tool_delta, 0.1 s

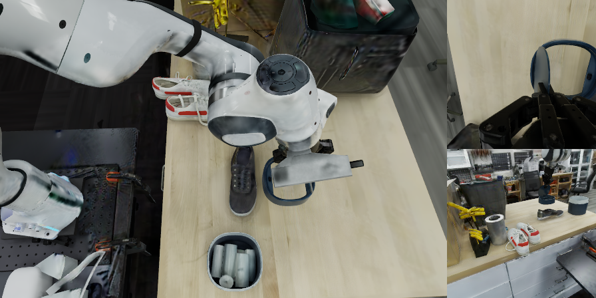R 190 626 279, 33 94 1, -94 34 -5, 4. Camera 845, -1 89 46, 100 1 0

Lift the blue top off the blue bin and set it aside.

R453475525498500500496
